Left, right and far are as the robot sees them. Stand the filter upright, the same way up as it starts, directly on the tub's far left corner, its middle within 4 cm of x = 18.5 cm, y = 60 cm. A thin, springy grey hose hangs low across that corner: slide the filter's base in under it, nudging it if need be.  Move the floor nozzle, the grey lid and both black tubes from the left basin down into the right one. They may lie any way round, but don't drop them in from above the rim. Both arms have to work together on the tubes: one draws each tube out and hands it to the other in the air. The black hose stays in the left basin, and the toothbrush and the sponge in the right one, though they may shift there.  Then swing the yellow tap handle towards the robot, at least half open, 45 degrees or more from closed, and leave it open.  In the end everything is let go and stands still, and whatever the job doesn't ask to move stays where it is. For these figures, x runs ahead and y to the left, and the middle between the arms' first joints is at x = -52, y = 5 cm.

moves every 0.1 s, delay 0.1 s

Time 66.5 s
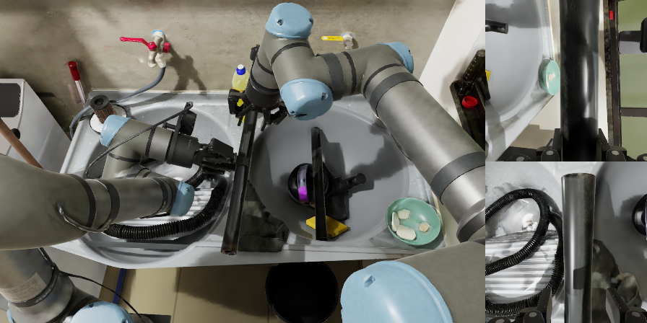C556 R498680395477597511596524487052 L495691374595529488528405489031

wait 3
R499506500500500500506
R498512501500500500506
R497517502500500500506
R497518502
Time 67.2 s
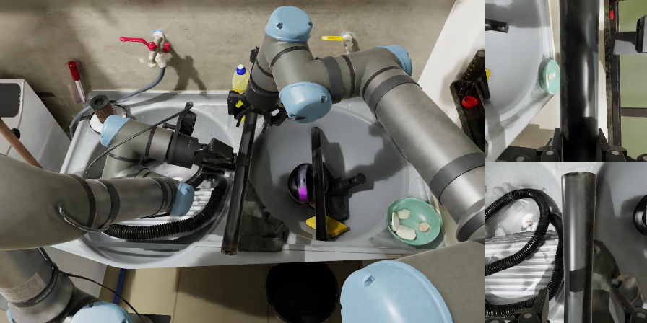C556 R497682395477597511596524487058 L495691374595529488528405490031

R496518502
R496517501
R496517502
R497515501
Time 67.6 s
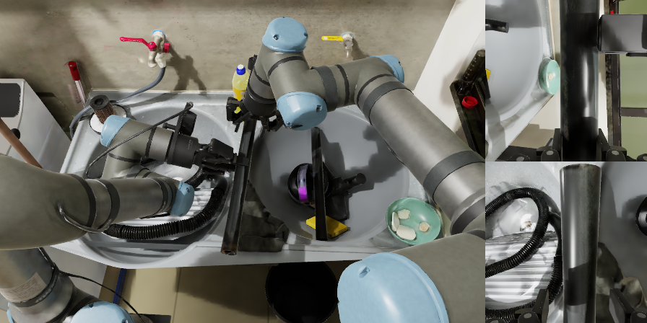C556 R496688396477597511596524487058 L495691374595529488528405490031

R498510501499499500460
R499504500499499500460
R500501500499499500460
R500500501500500500460
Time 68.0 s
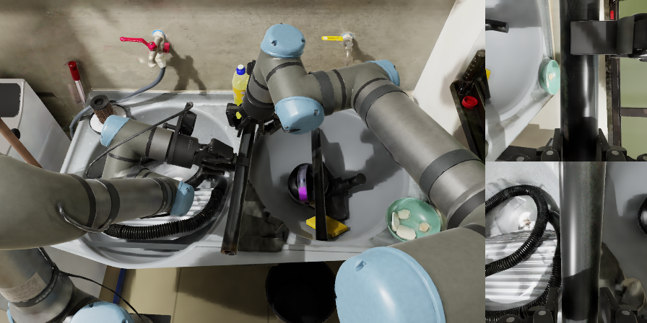C556 R496691396477597510596524488036 L495691374595529488528405490031

R500500501500500500469
R500500501500500500469
R500500501500500500469
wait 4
R502496500 L496496500500500500528
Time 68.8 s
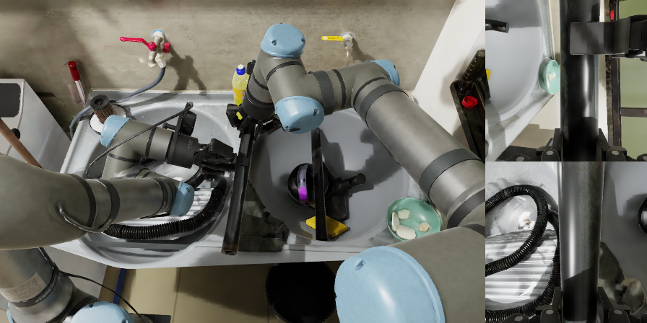C556 R495691396477597510596524488031 L495691374595529488528405490031

R503492500 L493491501500500500528
R505488501 L489486502501500500528
R504487500 L490485502501500500521
R504487500 L489485502501500500508
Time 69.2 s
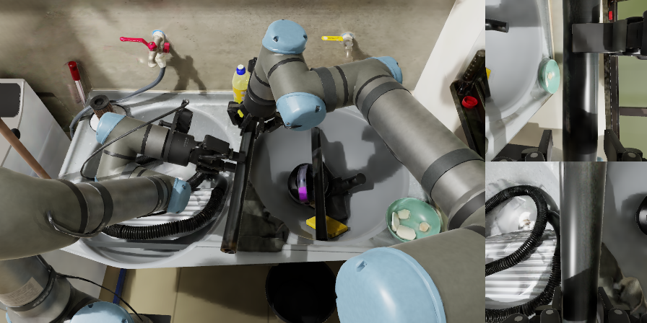C556 R497689396477597510596524488032 L492688374595529488528405490056

R504487499 L490486502
R504487500 L489485502
R504487499 L490485502
R503491499 L493489501
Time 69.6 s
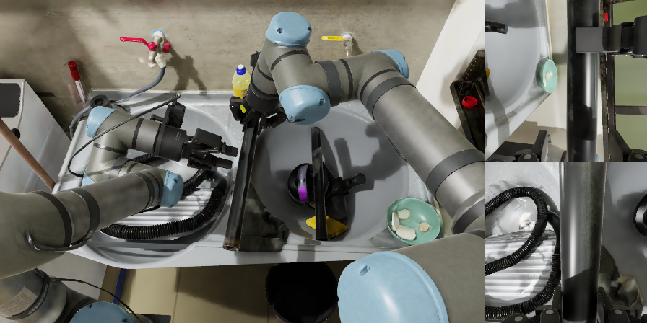C556 R498685396477597510596524488032 L489684375595530488528405490060

R502494499 L497494501
R500498500
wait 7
R505508508
R519533531500499497490
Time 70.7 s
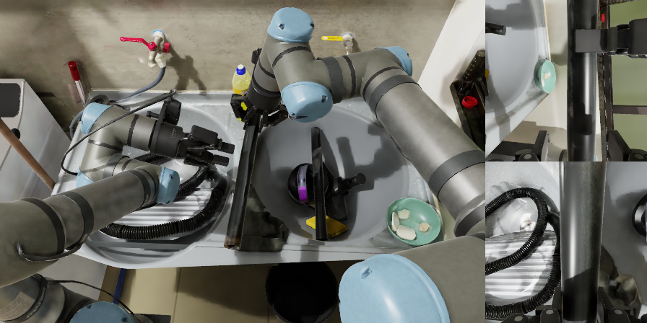C556 R499683396477597510596524488032 L487682375595529488528405489060

R540570560499498493490
R562607578497498488490
R546578554497499492490
R555589550496498492490
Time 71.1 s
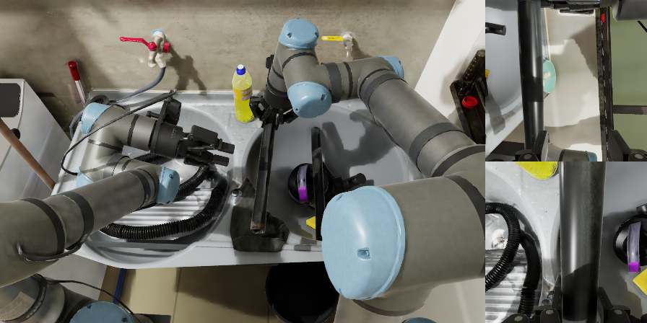C556 R513708416486599508598515490032 L487682375595529488528405489060

R566601546496497492490
R560592540496497492490
R555584525496498493490
R549574517496498494490
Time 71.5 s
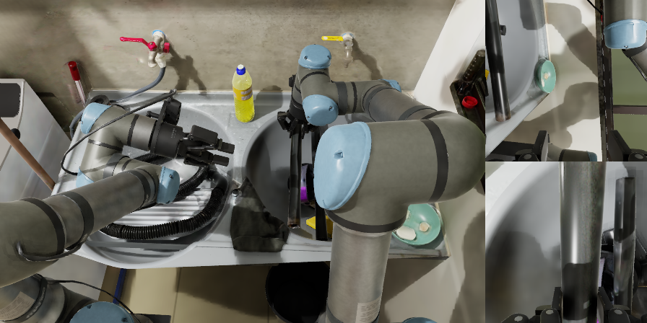C556 R533738431495600504600506492032 L487682375595529488528405489060

R551578515496498494490
R524537505498498497490
R506511500
R501502499
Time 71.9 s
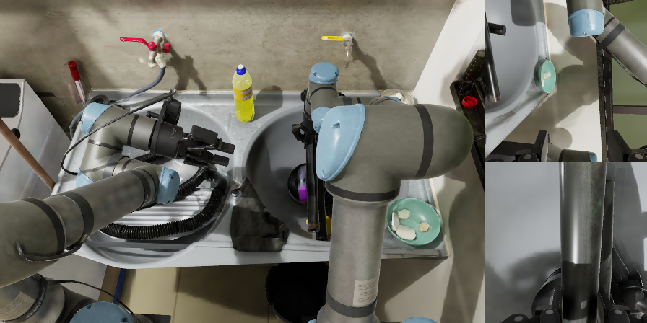C556 R546758435500600501600500494032 L487682375595529488528405489060

R501502499
R501502499
R501502499
R500502499
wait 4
R500506499
R500512500
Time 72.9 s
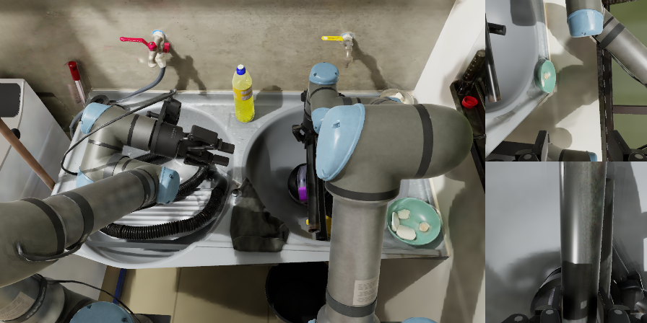C556 R546759435500600500600500495032 L487682375595529488528405489060

R500517500
R500517501
R500517500
R500516500
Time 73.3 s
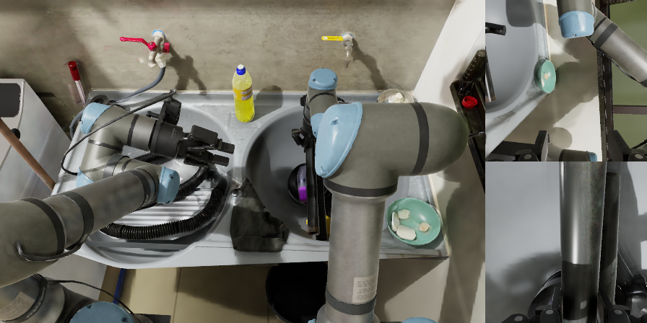C556 R546764435500600500600500495032 L487682375595529488528405489060

R500515500
R500511500
R500506500500500500520
R500501500500500500520
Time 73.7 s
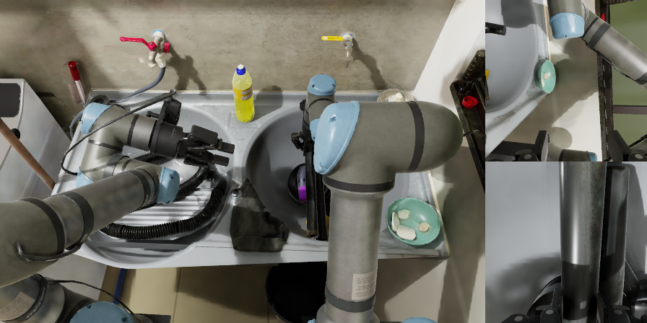C556 R546769435500600500600500495031 L487682375595529488528405489060

R500500500500500500520
R500500500500500500514
hold
hold
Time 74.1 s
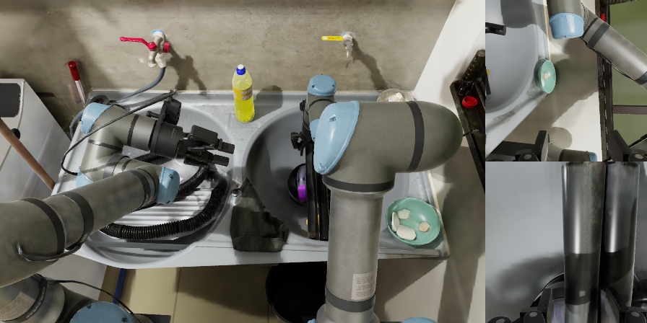C556 R546769435500600500600500495051 L487682375595529488528405489060

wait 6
R500494500
R500488500
R500482500
R500480502
R500480502
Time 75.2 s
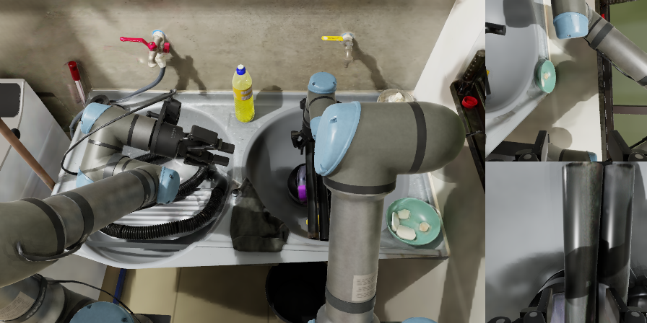C556 R546766435500600500600500495051 L487682375595529488528405489060

R500480502
R500480501
R500483502
R500489502
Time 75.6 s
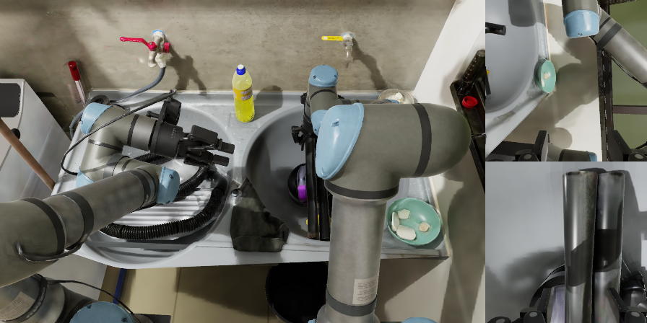C556 R546760435500600500600500495051 L487682375595529488528405489060

R500494502
R500496501
R500496501
R500498501
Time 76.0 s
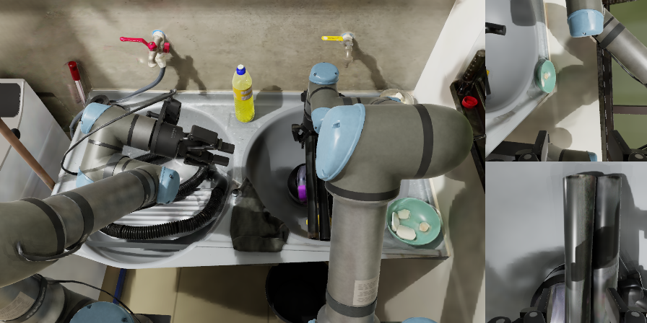C556 R546758435500600500600500495051 L487682375595529488528405489060

hold
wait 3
R501491501502502497500
R505469505508505490500
R509439508516509481500
